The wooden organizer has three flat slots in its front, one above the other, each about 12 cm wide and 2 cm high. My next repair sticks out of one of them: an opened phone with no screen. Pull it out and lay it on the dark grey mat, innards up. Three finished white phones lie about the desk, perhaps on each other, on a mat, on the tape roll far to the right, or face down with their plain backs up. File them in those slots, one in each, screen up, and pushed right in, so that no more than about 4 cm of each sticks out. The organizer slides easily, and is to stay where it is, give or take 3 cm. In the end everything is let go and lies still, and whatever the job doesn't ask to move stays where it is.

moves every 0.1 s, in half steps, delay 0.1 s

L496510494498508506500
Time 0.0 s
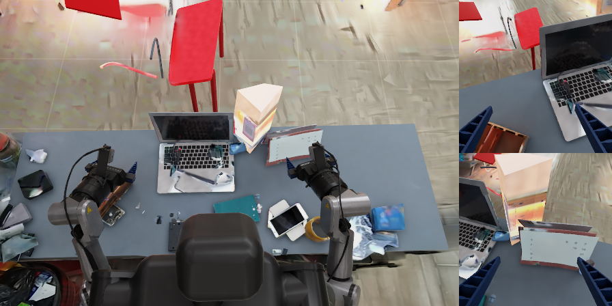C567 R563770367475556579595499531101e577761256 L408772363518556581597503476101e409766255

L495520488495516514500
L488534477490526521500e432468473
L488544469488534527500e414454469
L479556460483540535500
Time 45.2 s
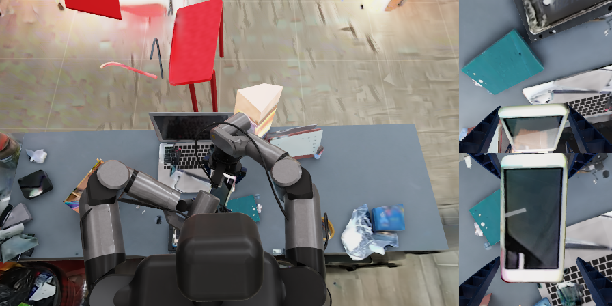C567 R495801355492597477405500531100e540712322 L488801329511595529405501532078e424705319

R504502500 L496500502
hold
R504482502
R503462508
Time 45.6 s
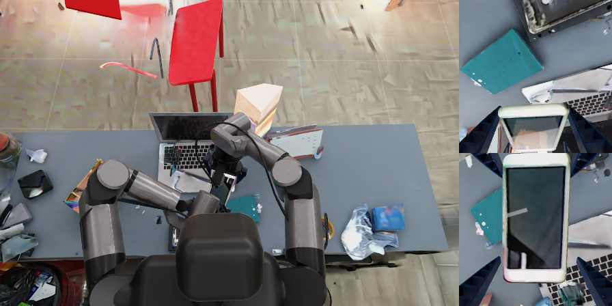C567 R496801355493597477405500531100e541712322 L488801329510595529405500532078e424705319

R527440512 L478506494500490502490
R554432508 L459510491500480502490
R580446502 L431518480500466500490
R587462493e585450491 L412522475500456500490
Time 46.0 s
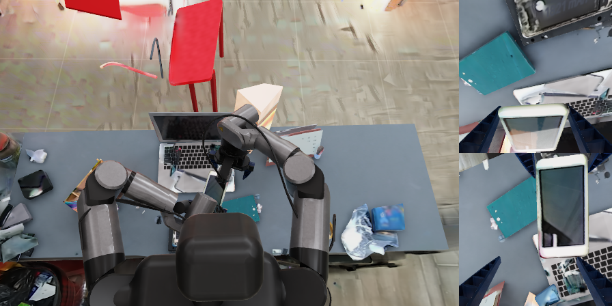C567 R504789356493597477405501531100e549705323 L482802328506595531402500522078e421706319

R579474490e571454488 L394528467498450500490
R568480497 L388528467498446500490
R542486497 L382530467498444500490
R526492498 L384528467498444500490
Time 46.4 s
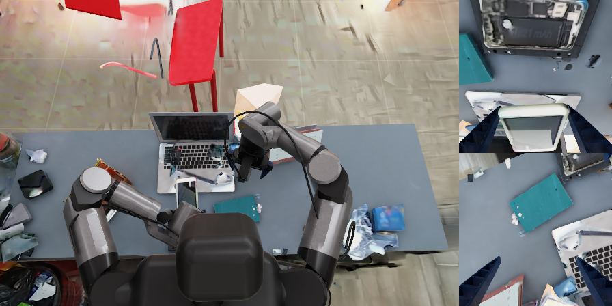C567 R518784354493597477405500531100e562698321 L460807323495595531401500484078e409711314

R512496499 L382530465498444502490
R504498498e498478500 L384530465498444502490
Re494476500 L384528465498444500490
R506498504 L384528465498442500490
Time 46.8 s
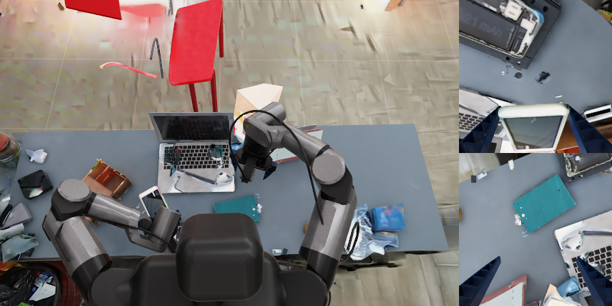C567 R520784354492597476405500531100e563695320 L436813317483595526416500445078e395713306

L394526467498448500490
L406524472500454500490e445504439
L429522482500468502490e460508453
L453524490500480500490
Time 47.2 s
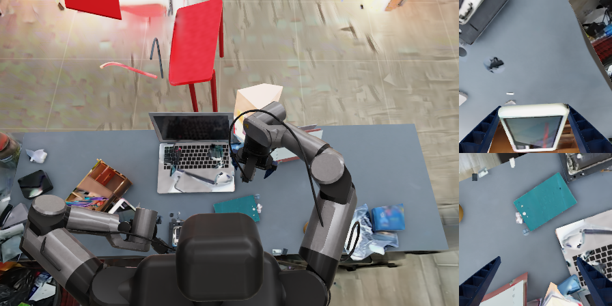C567 R520783354493597477405500531100e563694321 L416817311475595519440500420078e383713295

L478520500500490498490
Re496488500 L486514501
Re496488500 L496508500
hold
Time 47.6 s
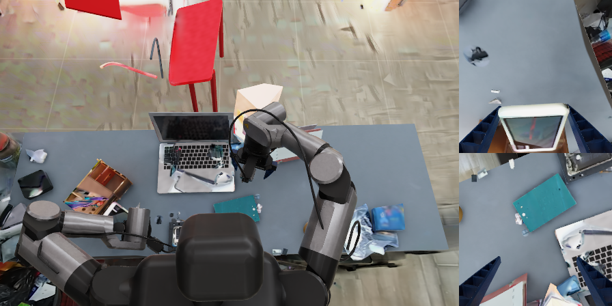C567 R520783354493597477405500531100e563693321 L411821311474595517446500416078e381714292

hold
hold
hold
hold
hold
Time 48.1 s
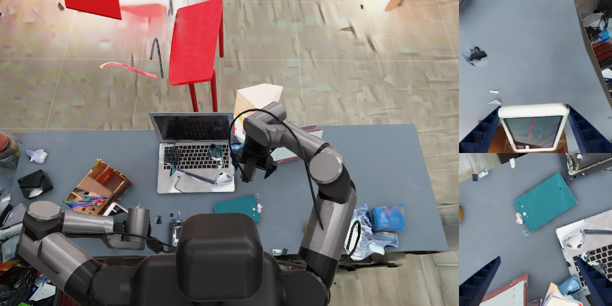C567 R520783354493597477405500531100e562693321 L411821311474595517446500416078e381714292

hold
hold
L490502503
L477504506500502500490
L463502515
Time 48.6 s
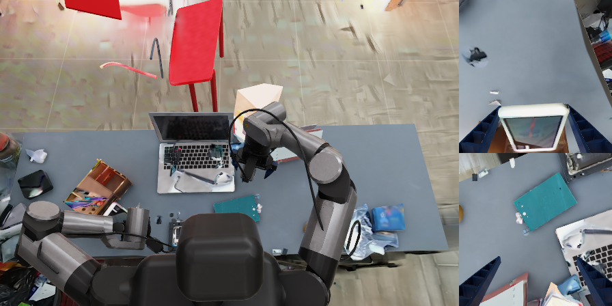C567 R520783354493597477405500531100e562693321 L410821311475595517445500416078e380713291

L460500521
L447498532
L439498539e480486472
L456496529e486496477
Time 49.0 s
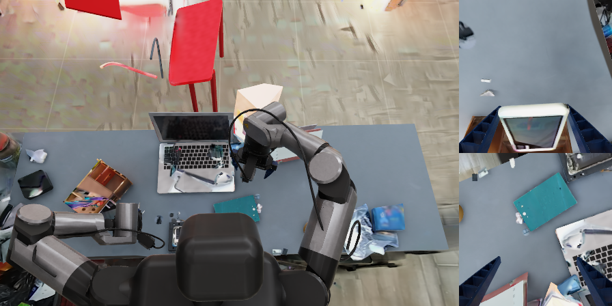C567 R520783354493597477405500531100e562693321 L402822316475595517444500417078e378710288

L460498527
L453500532
L454496528
L466496525
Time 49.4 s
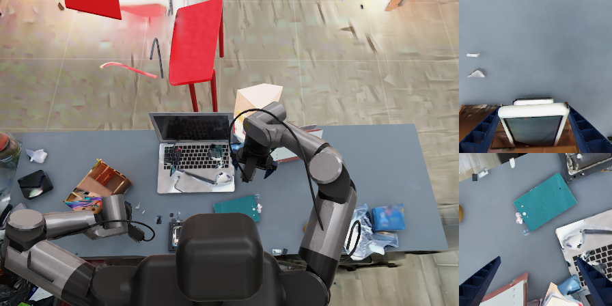C567 R520783354493597477405500531100e562693321 L392822322475595517445500417078e375708285

L468498524
L464496525
L470498520
L481498513
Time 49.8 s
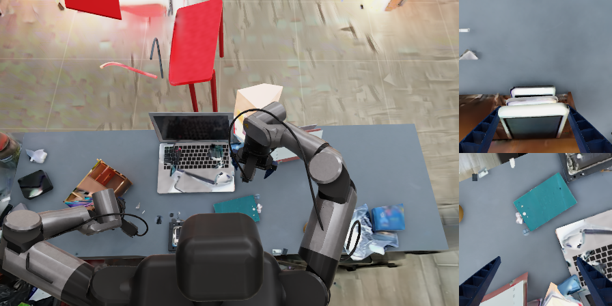C567 R520783354493597477405500531100e562693321 L386822326475595517445500417078e375707284

L485498509
L485500509
L485500511
L487500509
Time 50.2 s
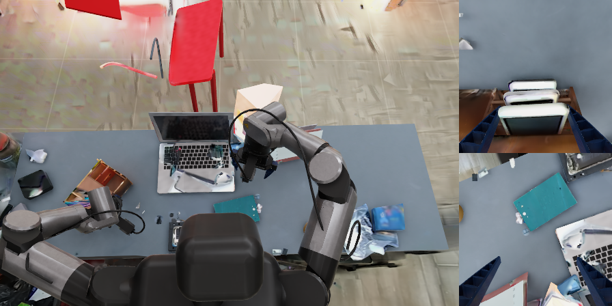C567 R520783354493597477405500531100e562693321 L383823328475595517445500417078e375706284

L489500507
L491500507
L491500507
L493500507
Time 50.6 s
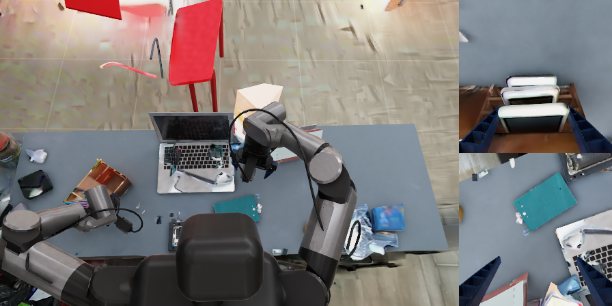C567 R520783354493597477405500531100e562693321 L381823329474595517445500416078e375706284

L498500504500500500525
L500498502500500500525
L502498502500500500521
hold
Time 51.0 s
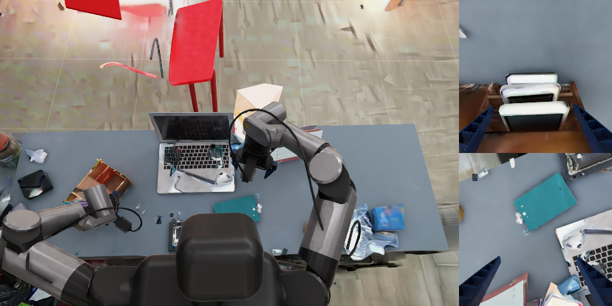C567 R520783354493597477405500531100e562693321 L381823330474595517445500416099e375706284

hold
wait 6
L508490495
L517480489
L522456474
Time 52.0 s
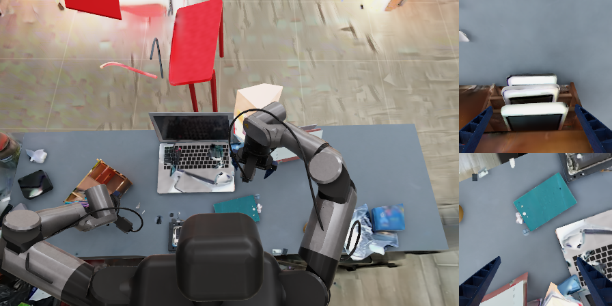C567 R520783354493597477405500531100e562693321 L382822329474595516445500417101e375706284

L527440460
L522442456
L513450459
L504464472
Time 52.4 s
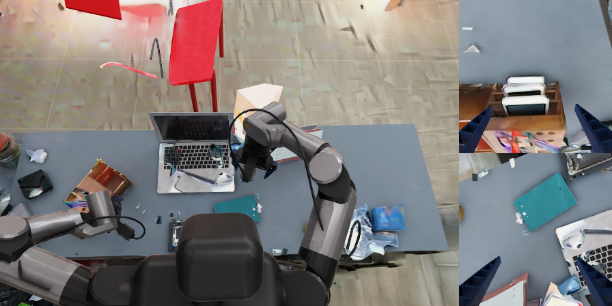C567 R520783354493597477405500531100e562693321 L387812320474595516445499417101e372699279

L501476484
L500488494
L498496500
L498498504
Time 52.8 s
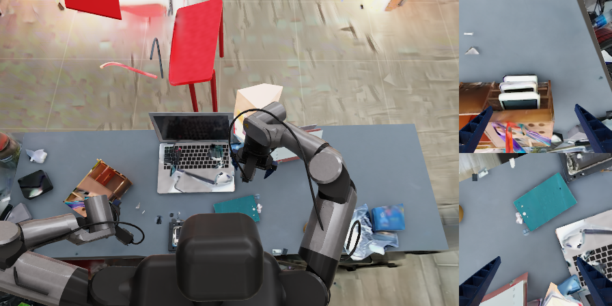C567 R520783354493597477405500531100e562693321 L388808316474595516445499417101e371696276

L498498504
L498498504
L498498502
hold
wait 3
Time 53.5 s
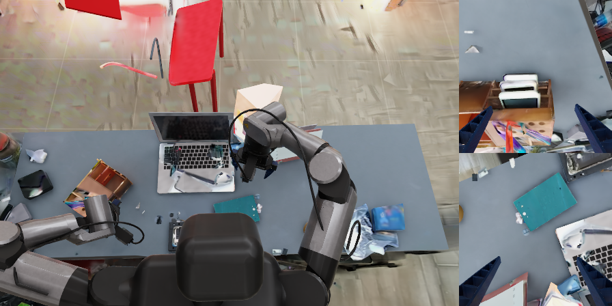C567 R520783354493597477405500531100e562693321 L387807317474595517445500416101e371696275

hold
hold
hold
hold
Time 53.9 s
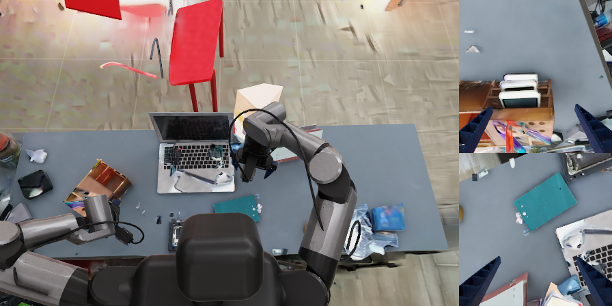C567 R520783354493597477405500531100e562693321 L387807317474595517445500416101e371695275

hold
hold
hold
hold
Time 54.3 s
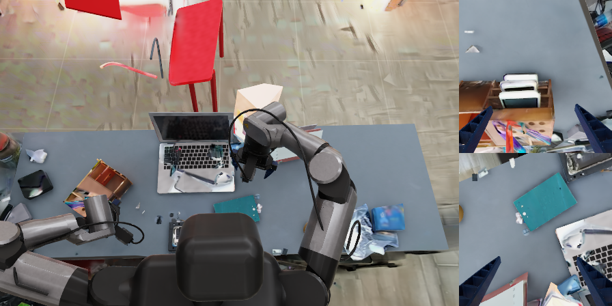C567 R520783354493597477405500531100e562693321 L387807317474595517445500416101e371695275

hold
hold
hold
hold
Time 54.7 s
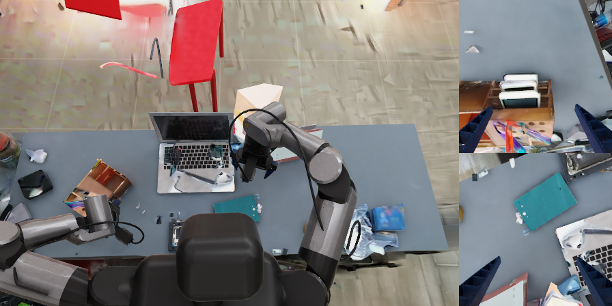C567 R520783354493597477405500531100e562693321 L387807317474595517445500416101e371695275

done
